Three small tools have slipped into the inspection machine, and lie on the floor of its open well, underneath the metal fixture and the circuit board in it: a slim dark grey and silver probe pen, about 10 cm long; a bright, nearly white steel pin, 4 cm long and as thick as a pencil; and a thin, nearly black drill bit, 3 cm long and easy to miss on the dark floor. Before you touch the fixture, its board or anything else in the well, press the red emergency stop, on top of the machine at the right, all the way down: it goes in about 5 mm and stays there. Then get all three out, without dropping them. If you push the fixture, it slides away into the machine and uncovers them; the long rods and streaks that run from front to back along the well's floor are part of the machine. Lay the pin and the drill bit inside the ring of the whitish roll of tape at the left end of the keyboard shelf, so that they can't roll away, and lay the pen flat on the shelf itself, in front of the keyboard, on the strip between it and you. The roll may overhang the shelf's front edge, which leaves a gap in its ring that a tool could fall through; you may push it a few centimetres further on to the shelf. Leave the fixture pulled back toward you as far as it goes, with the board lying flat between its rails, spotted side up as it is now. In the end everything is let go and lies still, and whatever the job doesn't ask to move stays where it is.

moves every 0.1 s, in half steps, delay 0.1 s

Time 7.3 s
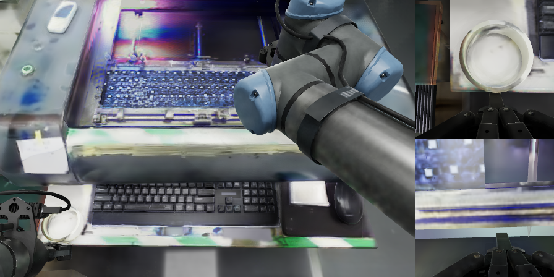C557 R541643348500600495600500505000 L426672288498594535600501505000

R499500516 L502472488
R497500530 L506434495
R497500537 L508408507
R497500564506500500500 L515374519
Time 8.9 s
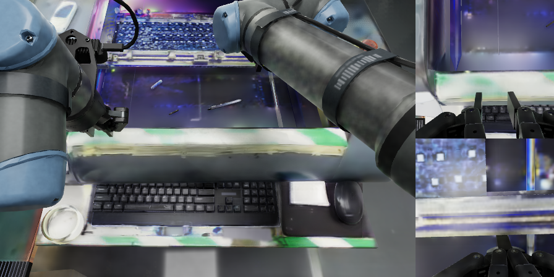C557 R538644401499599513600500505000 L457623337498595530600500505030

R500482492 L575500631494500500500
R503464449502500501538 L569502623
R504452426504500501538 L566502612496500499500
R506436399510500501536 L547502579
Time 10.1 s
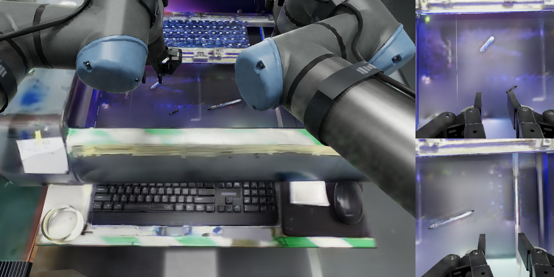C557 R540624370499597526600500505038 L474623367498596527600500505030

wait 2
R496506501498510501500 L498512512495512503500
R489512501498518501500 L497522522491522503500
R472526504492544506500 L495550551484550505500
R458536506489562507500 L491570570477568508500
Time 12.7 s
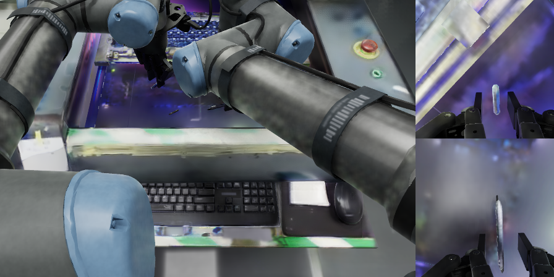C557 R517650374500600500535500406038 L471650390500600500574501432030

R499506502 L500504500
R500506500 L500504500
R500506500 L500504500
R500508500
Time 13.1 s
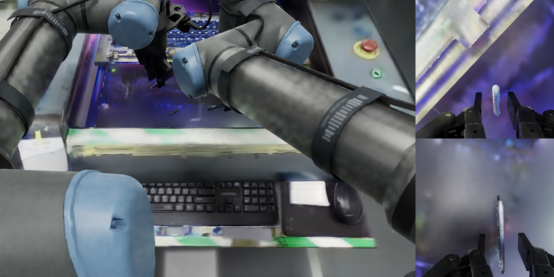C557 R517651374500600500535500406038 L471651390500600501574501432030

R499506502 L500504500498502499500
R500508500501498498500 L500504500
R500508500 L500506500
R500508500 L500504500
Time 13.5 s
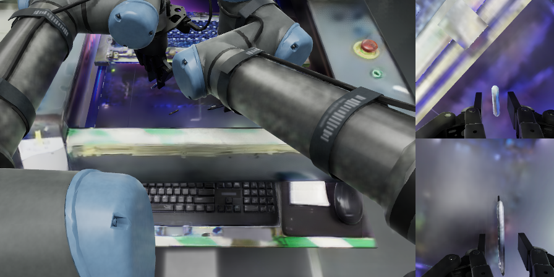C557 R517652374500600500536500407038 L472651390500600500573500432030

R499504502 L500506500
L500506500
L500508500
L500508500
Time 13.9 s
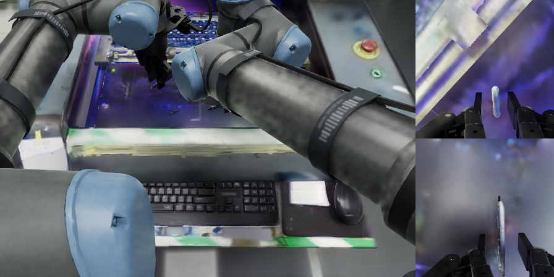C557 R517652374501600500536500407038 L472652390500600500573500432030

L500508500
L500510500
L500510500
L500500500
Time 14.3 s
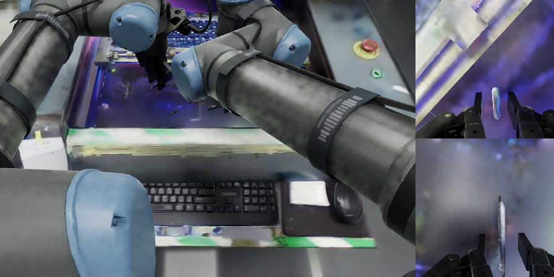C557 R517652374501600500536500407038 L472652390500600500573500432030

hold
L500498500
hold
hold
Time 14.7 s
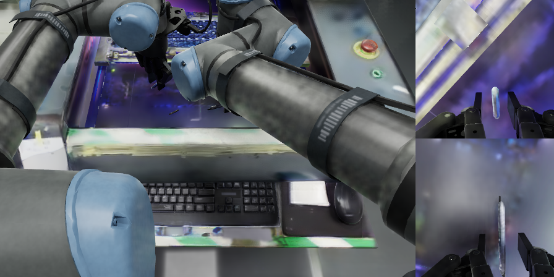C557 R517652374501600500536500407038 L472652390500600500573500432030

R500500500500500500462 L500502500500500500470
R500500500500500500462 L500502500500500500470
R500500500500500500464 L500502500500500500472
R500500500500500500479 L500500500500500500488
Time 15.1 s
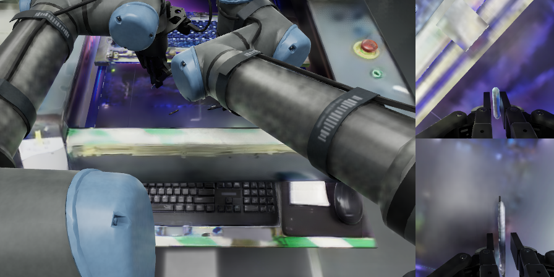C557 R517652374501600500536500407007 L472652390500600500573500432007

R500500500500500500493 L500500500500500500493
R500500500500500500493 L500500500500500500493
R500486500500500500493 L500486500500500500493
R500472500 L500472500
R502438494 L496436493
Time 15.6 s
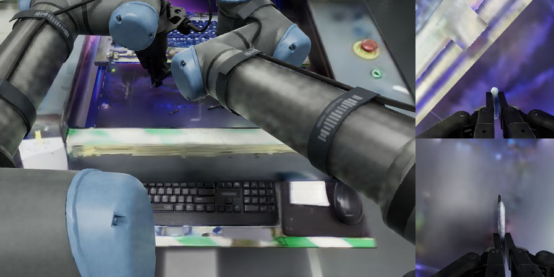C557 R517651374501600500536500407007 L472651390500600500573500432007

R502414486 L493408488
R504386472 L485378473
R505378462 L478372464
R510398434502506501493 L464398433504512501493
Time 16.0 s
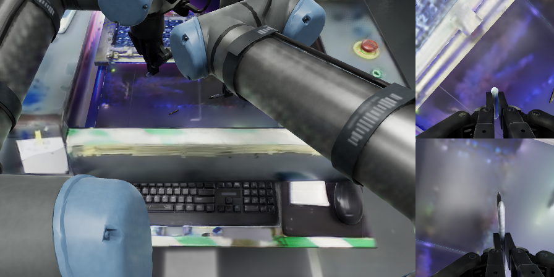C557 R517633370501600500536499407007 L470632385500600499573500431007

R512426412502514501493 L453430413504524501493
R518466378500520500493 L438470381506534502493
R520486364499522502493 L431486370506536502493
R522500352499522502493 L427496361506538502493
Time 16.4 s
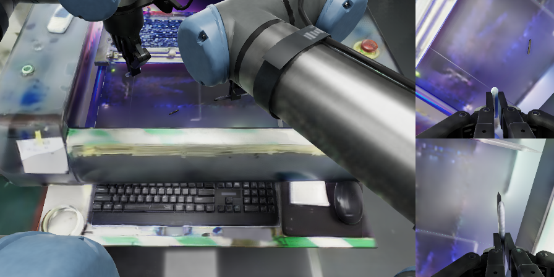C557 R520624350501600500526500404007 L460624366499600502559502419007

R520500351501524502493 L429496361506538502493
R521504350500524500493 L429496361506538502493
R523508350500524500493 L431500362506538502493
R522530360500524500493 L429498363503538503493
